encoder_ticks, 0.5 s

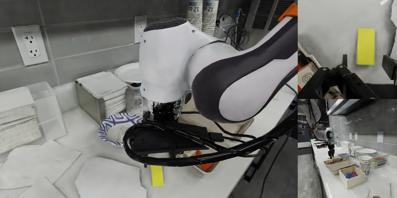R joints 7 24 19 -116 -13 137 85, 538 250 33, -3 -1 -100, 79 62 -3, 60. Camera 405 528 422, 44 -72 -53, -84 -54 4
2122,2322,2263,727,1902,3607,3018,60

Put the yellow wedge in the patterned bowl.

2125,2336,2258,716,1894,3644,3025,60
